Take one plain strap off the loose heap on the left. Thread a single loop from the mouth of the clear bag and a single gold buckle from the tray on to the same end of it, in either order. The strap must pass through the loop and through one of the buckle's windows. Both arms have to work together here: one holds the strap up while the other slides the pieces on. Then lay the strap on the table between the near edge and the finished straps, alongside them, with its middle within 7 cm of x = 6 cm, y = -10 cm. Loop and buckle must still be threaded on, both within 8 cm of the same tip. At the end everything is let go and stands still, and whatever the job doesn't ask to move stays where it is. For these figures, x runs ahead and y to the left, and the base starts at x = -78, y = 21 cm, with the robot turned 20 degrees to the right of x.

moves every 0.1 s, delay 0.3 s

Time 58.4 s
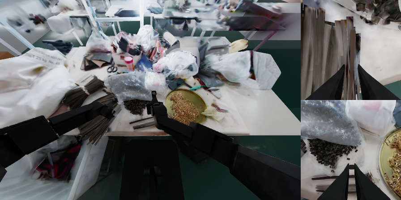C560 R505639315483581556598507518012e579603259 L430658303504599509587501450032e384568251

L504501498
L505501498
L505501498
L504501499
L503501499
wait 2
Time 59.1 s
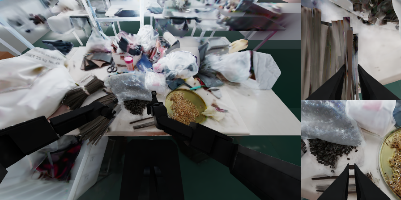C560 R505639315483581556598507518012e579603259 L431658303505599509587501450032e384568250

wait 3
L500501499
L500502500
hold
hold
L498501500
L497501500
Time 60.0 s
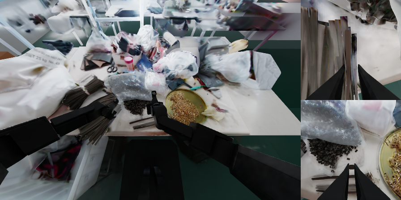C560 R505639315483581556598507518012e579603259 L432658302505599509586500450032e384568250

L498501500
L498500500
hold
L499500501501500500495
L498500500501500500495
L498500499500500500492
L498500500500500501492
L499500501500500500493
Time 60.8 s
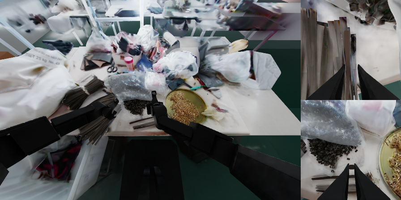C560 R505639315483581556598507518012e579603259 L432658302505599509586500449029e384569250

hold
hold
hold
hold
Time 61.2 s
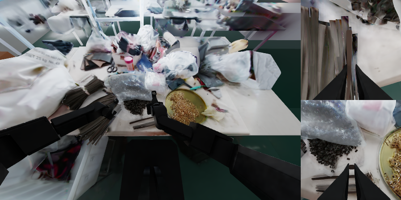C560 R505639315483581556598507518012e579603259 L431659303504599510587501450020e384569250

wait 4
L500499500
L500498500
hold
L502499500
L503499500500500500495
L502499500500500500495
L502499499
L502499499
L503499500
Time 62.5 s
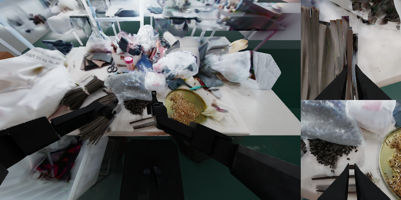C560 R505639315483581556598507518012e579603259 L431659303504599510587501450017e384569250

L503499500
L502499500
L498500501
L495501503
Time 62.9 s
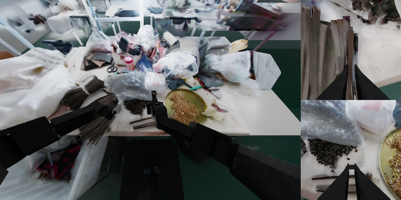C560 R505639315483581556598507518012e579603259 L432658302504599509586501450016e384569250

L496501503
L496500502
L497500501
L498501501
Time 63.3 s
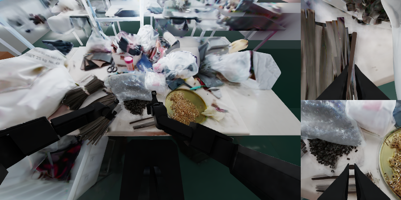C560 R505639315483581556598507518012e579603259 L433658302505599509586500449016e384569250

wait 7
L499500498
L499500497
L501500495
L503501493
L505502491
L506502490
L506502491
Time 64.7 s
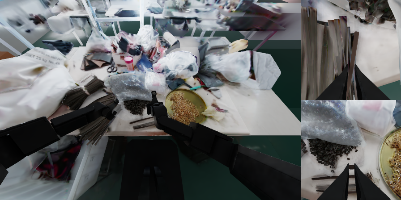C560 R505639315483581556598507518012e579603259 L432658302504599509586501450016e384569250

L505502493
L504502494
L503502494
L503502494
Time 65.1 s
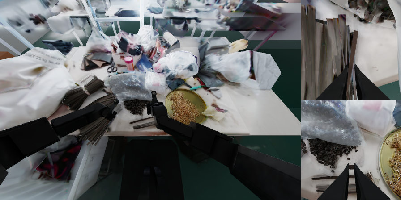C560 R505639315483581556598507518012e579603259 L432658301504599509587501450016e384569250

L503502494
L503501494
L502501495
L502501497
L501501498
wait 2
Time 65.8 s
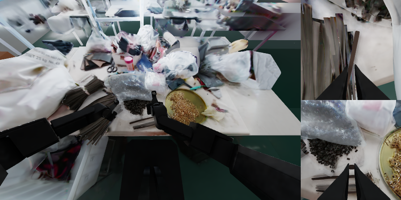C560 R505639315483581556598507518012e579603259 L433659300505599509587501450016e384569249

hold
L500499503
L500499503
L500499503498504502500
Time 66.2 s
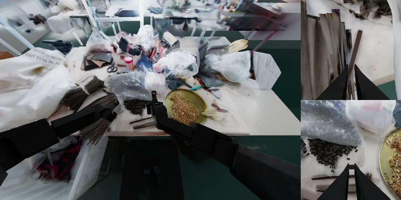C560 R505639315483581556598507518012e579603259 L433659299505600509586500450016e384569249

L500499503496507503500
L499498507497507504500
L496497511497507505500
L499499509496508505500
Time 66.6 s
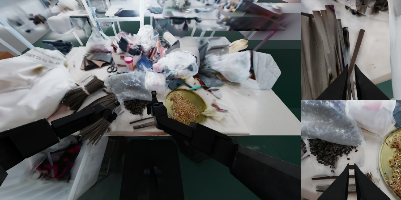C560 R505639315483581556598507518012e579603259 L434659298504600505584499446016e384569250

L502500509496507504500
L504499509496507503500
L502499509496507504500
L501499509499504503500
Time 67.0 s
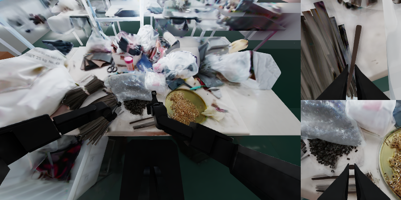C560 R505639315483581556598507518012e579603259 L432659298498600498577500437016e385568254

L502500509
L501500506
L501499506
L501499506
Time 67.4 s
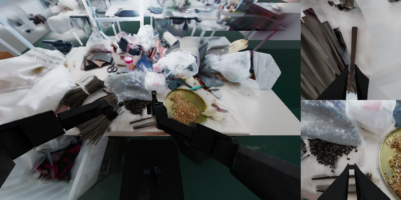C560 R505639315483581556598507518012e579603259 L433659298494600493572500431016e387568257

L501499506
L502499506
L501500504
hold
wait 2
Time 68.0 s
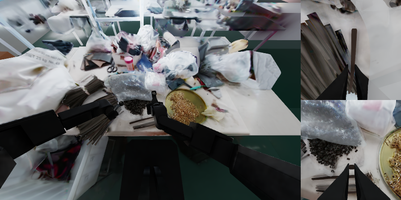C560 R505639315483581556598507518012e579603259 L433658300494600494572500431016e387568258

hold
L501500500
L502500498
L503501498500500500506
L505501496500501499506
L505501496
L503501496
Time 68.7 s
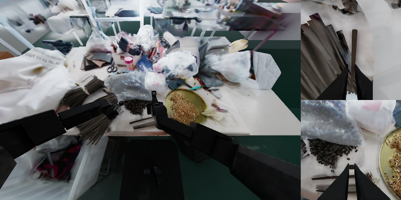C560 R505639315483581556598507518012e579603259 L433659300493600494572501431016e387568258

L502501496
L502501496
L502501496
L502501496
L502501497
L502501498
L501501498
L501501498
L501501498
L501501498
L500501498
L500501498
L500501498
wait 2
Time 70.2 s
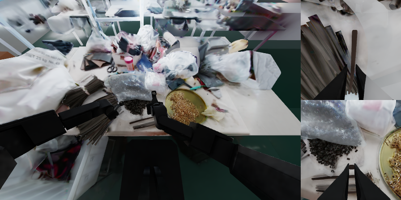C560 R505639315483581556598507518012e579603259 L433659300493600494572501431020e387568258

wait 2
L502500500
L504501499
L505502499
L504503499
L502502500
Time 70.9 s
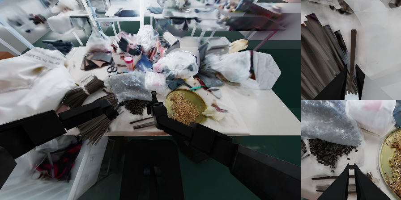C560 R505639315483581556598507518012e579603259 L434659299493600494572501431020e387569258

hold
hold
hold
hold
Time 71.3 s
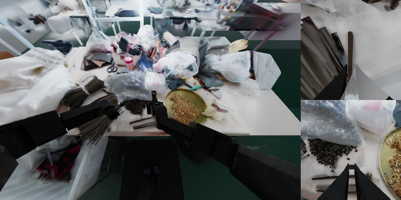C560 R505639315483581556598507518012e579603259 L435659299494600494572500430020e388569258

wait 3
L500502500
L500503500
L499504500
L498505500
L496504500
L497503500
L498502500
L498502500
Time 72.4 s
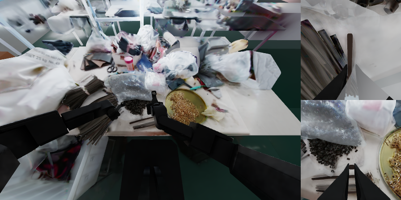C560 R505639315483581556598507518012e579603259 L436660299494600494572501430020e388570258

L499501500
L498501499
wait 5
L499500500500499501479
L499500500500499501479
L501500500500500500491
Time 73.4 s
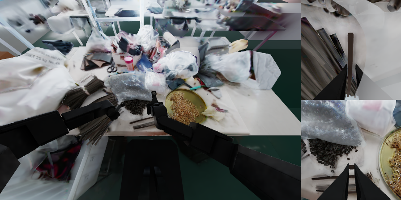C560 R505639315483581556598507518012e579603259 L435661299494600494572500430020e389570258

L501500500500500500493
L500500500500500500493
L501500500500500500493
hold
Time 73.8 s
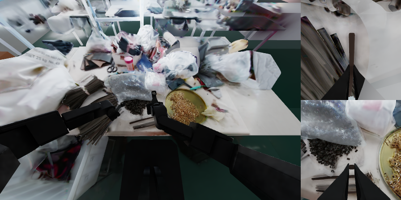C560 R505639315483581556598507518012e579603259 L435661299493600494572501431007e389570258

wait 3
R500491498504493501490 L500488501
R500483495508487503490 L500477501
R503478492510485504490 L501466503503501496493
R501478489510485504490 L499462504506502493493
R498479487509484505490 L495459505510502490493
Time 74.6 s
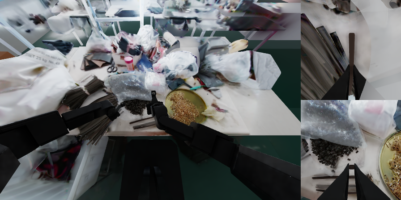C560 R504637315479578559597507525012e581602258 L436660298493599493572500431007e388569258

R498479486509484505490 L500458503512503487493
R502480488509485504490 L503459498512504486493
R500480488509485504490 L503461495512504485493
R500478491510485504490 L502460496512504486493
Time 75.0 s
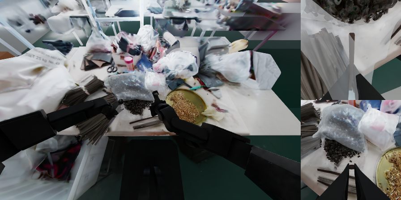C560 R504629314464569563590507544012e592598257 L438649299502600500570499428008e383564255

R499477492509485504490 L501460496511504487493
R500475495510485503490 L502460497511504486493
R499472498512485504490 L502461497511504486493
R497471496509486508490e519484503 L500461497511503487493
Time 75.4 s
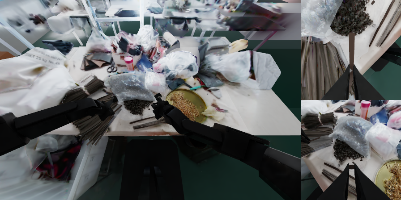C560 R504622309446558562578505563012e602593256 L441635298524596517565497424008e375553247

R497472494506487511490e517486500 L501461497511503487493
R498468498506489513490 L503462496511504487493
R500468500506490512490 L504464497511504487493
R499467502507490512490 L507468498512504487493
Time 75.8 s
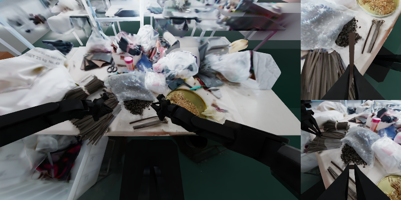C560 R502612304427543552559502581012e612586258 L444619298548582531559497419008e370541240

R496466502507489513490 L509471498512504488493
R496468502506489513490 L512477497508507488493
R498470504506490512490 L513480499506509487493
R499474505506491511490 L511485505506509487493
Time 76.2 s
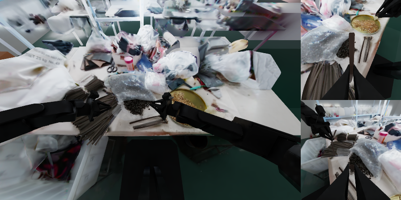C560 R500600300412524540543507590012e616581258 L449606297566563541554499416008e368533236

R498474505506490511490 L510489509505510488493e503518502
R497474505506490512490 L516490513506510487493e506528506
R497473507506491512490e494498512 L518490514507509486493
R494474505506490512490 L518496508504510487493
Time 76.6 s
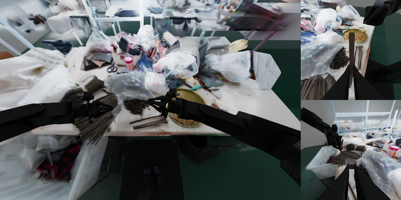C560 R498589297404506527527508596012e618578261 L455599293581548534541495409008e367533235

R490472505506490513490 L519494512505510487493
R483471506505493511490 L521493514506510486493
R479470506504496510490 L521494512505510486493
R484478504502497507490 L512496512503505493493
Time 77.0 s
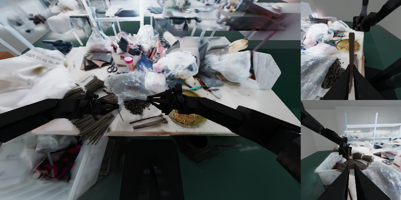C560 R497578295401485507507504600012e616576266 L464596294595526519521495402007e371546239

R480480505502499506490 L510496511503504494493
R477480507501501505490 L510494507504507492493
R474478505501500506490 L513496510504506491493
R484483503501500505490 L510496510502503495493
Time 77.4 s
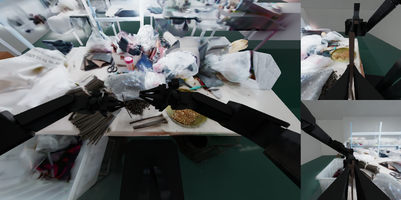C560 R490569295404473500500501600012e609579271 L472594295599509507507497400007e376557246

R488496505 L501497507
R487503505501501501490 L496496507
R485505504 L496496506
R487503502 L497496506
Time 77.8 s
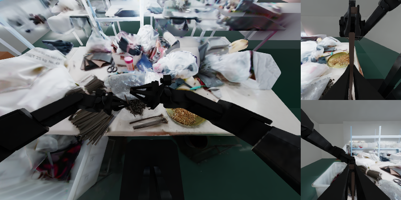C560 R483564295405467500500501600012e602582274 L476594296600500500500499400007e380562249

R491506502e490508499 L496496506
R493509502e492507498 L497497505
R493508502 L498499503
R494508502
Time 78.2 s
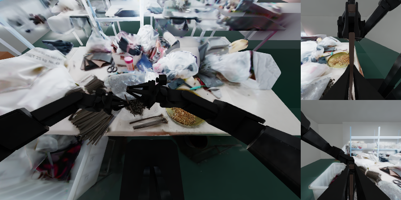C560 R479565296406467501501500600012e599584275 L476593296600500500500500400007e380562250

R494508502
R493509501
R495507500
R497505500
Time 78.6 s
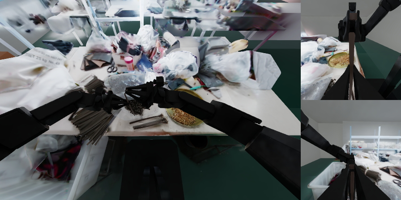C560 R477567297406467501501499600012e597585275 L476593297600500500500500400007e380561250

R497503499
R497503500
R497503500
R497503500
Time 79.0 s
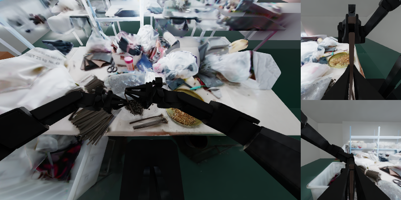C560 R477568297406467501502499600012e596586275 L476593297600500500500500400007e380561250

R498502499
R499502499
hold
hold
hold
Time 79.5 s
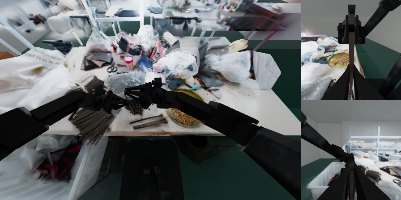C560 R476569297406467501502500600012e595586275 L476593297600500500500500400007e380561250

hold
R497499500
R495498500
R494498500
R495500500
R498503501
R499504501
R500504501
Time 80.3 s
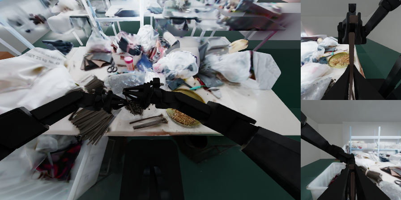C560 R474568297406466501501500600012e594587275 L476593297600500500500500400007e380561250

R500502501
hold
hold
R500502500
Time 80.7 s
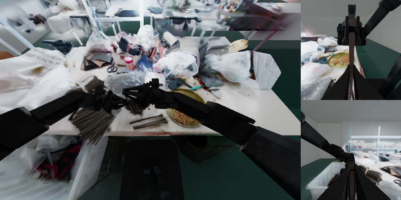C560 R474569297406467501501500600012e593587275 L476593297600500500500500400007e380561250

R500504500
R500506500
R500507500
R500507500
R500507501
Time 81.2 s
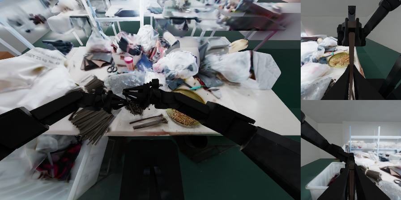C560 R474570297406467501502500600012e593587275 L476593297600500500500500400007e380561250

R500506500
R499506500
R499506500
R500507500
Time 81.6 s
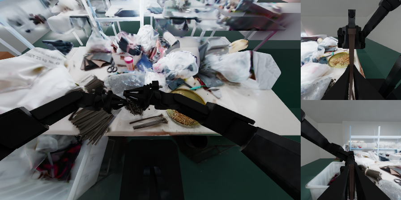C560 R474572297406467501501500600012e593587275 L476593297600500500500500400007e380561250

R500504500
R500503500
hold
hold
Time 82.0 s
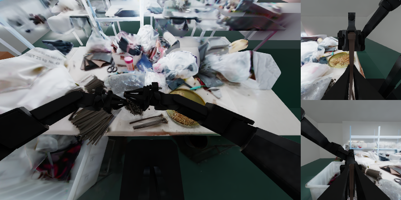C560 R474574297406466501501500600012e593588275 L476593297600500500500500400007e380561250

R500506500
R500512500
R500511500
R500511500
R500509500
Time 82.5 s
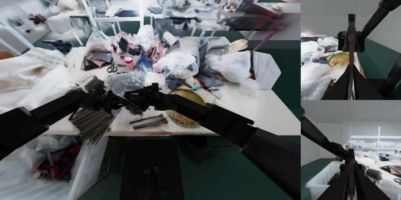C560 R474576297406466501501499600012e593588274 L476593297600500500500500400007e380561250

R500511501
R500507500
R500506501
R500506500
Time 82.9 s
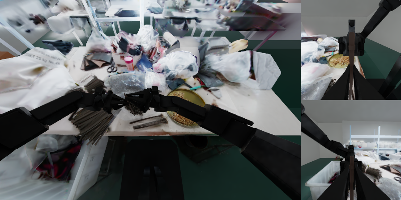C560 R474580297406466501501499600012e593589274 L476593297600500500500500400007e380561250

R499508500
R499509500
R500506500
R500503500
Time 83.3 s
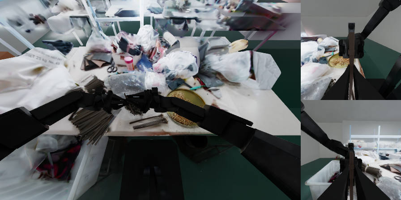C560 R474582297406467501502499600012e592589273 L476593297600500500500500400007e380561250

hold
hold
R500500500500500501520
R500500500500500501520
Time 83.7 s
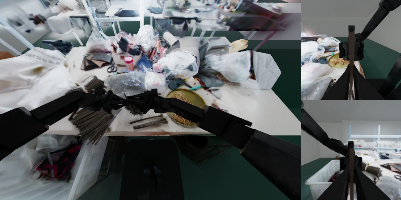C560 R474584297406467501502500600012e592589273 L476593297600500500500500400007e380561250

R500501500500500500517
hold
hold
hold
hold
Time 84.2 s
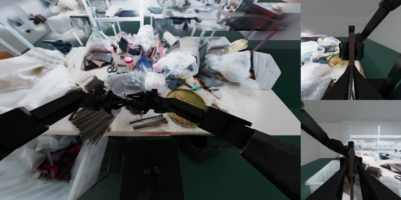C560 R474584297406466501502500600030e592589273 L476593297600500500500500400007e380561250

R515500500
R530500500
R527500502
R529501503
R532496502
R525495503
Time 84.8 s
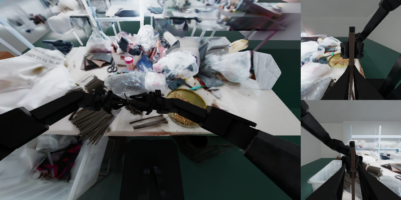C560 R479585296406467500500500600030e596588272 L476593297600500500500500400007e380561250

R529503508497507496500
R531504507493511495500
R529501501495508497500
R532505503495509495500
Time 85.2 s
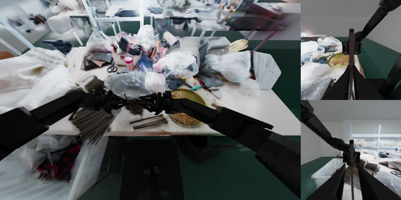C560 R489587297405469502502501600030e605584269 L476593297600500500500500400007e380561250

R532504509494511495500
R528501504495508497500
R530505505495509495500e521492476
R532505508494511494500e521491474
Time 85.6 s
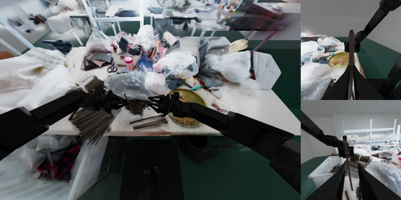C560 R499591299404477517516509598030e614582261 L476593297600500500500500400007e380561250

R529502505495509496500
R530504505496509495500
R532504508495511495500
R528503504495508496500
